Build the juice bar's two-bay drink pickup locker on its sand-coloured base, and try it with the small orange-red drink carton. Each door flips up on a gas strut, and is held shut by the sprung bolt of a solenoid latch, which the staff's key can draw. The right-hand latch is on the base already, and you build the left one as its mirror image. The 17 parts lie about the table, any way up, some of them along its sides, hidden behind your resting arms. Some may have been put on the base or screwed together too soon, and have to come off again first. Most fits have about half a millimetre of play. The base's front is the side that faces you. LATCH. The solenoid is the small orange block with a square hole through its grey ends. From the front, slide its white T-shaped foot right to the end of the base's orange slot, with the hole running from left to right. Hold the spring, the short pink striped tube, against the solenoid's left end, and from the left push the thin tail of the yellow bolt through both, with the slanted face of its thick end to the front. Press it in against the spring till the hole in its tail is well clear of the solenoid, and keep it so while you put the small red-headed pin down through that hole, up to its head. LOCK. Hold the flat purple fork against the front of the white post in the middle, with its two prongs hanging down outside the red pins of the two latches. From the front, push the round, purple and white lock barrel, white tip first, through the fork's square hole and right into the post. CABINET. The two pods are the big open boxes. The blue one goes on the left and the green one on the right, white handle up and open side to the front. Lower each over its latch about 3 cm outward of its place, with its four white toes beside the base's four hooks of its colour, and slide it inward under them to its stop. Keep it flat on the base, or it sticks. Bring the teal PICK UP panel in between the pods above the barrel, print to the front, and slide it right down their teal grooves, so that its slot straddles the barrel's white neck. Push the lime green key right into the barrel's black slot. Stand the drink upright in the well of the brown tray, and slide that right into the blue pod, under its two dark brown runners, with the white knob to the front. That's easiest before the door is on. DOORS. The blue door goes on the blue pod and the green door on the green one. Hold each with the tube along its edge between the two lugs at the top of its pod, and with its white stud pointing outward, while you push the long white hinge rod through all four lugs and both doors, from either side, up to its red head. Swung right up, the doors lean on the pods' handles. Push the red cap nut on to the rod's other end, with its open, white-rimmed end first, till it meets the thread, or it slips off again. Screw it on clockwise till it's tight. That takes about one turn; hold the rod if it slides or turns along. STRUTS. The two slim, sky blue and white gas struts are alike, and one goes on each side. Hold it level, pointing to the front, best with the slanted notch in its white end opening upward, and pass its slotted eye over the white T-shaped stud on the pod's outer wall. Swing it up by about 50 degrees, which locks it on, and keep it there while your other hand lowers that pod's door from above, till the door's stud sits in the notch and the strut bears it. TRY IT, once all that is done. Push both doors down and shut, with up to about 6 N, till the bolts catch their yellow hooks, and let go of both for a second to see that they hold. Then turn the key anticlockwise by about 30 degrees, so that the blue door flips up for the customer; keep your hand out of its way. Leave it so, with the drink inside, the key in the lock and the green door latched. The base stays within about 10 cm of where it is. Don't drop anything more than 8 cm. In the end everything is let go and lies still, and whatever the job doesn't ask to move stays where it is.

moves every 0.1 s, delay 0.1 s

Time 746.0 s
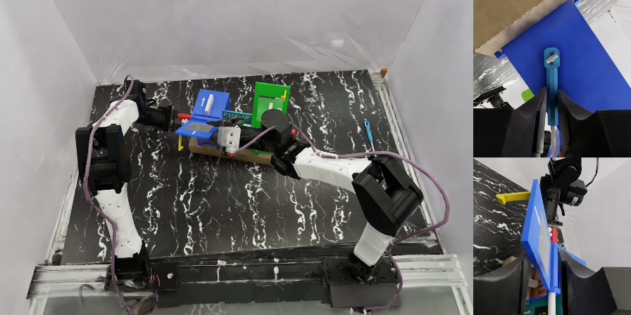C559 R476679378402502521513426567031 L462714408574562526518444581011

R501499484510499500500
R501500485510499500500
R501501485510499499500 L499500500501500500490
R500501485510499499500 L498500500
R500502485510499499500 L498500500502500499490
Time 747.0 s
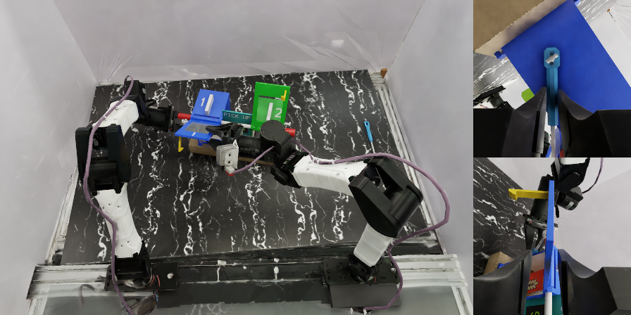C559 R476681374402501521510414549031 L462714408575560527517443580011

R500508486509498499500 L498500500504500501490
R500510487508499498500 L498500500503499502490
R499512487508499498500 L498500500503499503490
R499513488508499498500 L498500500502499503490
R499512489508499498500 L498500500501499503490
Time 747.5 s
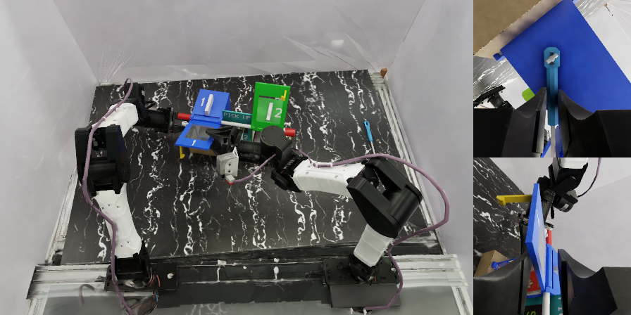C559 R476682373402500521509409540031 L462714408576558528517440578011

R499513489508499498500
R499515489508499498500
R499515489508499498500
R499516489508499498500
R499515490508499498500
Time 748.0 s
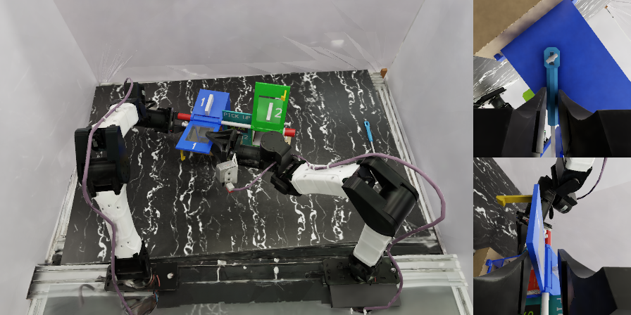C559 R476685372402499521507405532031 L462714408575559529517440578011

R499514490508499498500
R499515490507499497500
R500516489507499497500
R500517489507498497500
R500518489507498497500
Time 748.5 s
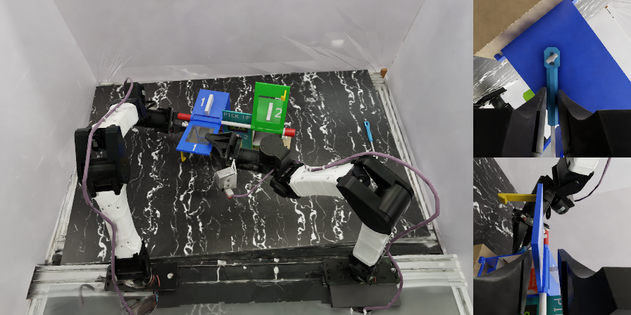C559 R475687371402498521506402520031 L462714408575559529518440578011

R499519489507498497500
R499516489505498497500
R500513489502498498500
R500510489
R500510489
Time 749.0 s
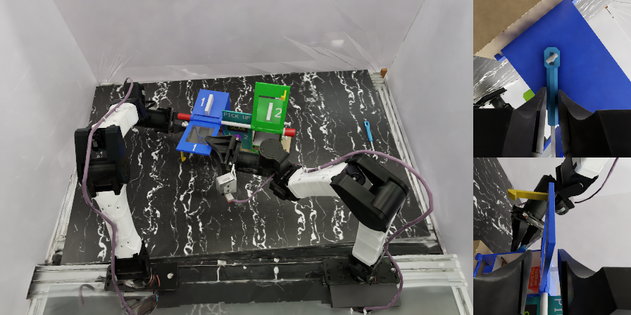C559 R475689371402499521504401514031 L462714408575560529518440578011

R500511489
R500511489
R500509490
R500504495
R500501498
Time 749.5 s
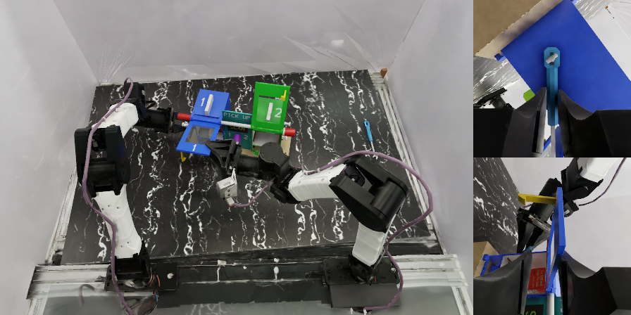C559 R475691369402500520503401515031 L462714408575560529518440578011

R500501498
R500501498
hold
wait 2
L500500501500500500523
L500500501500500500523
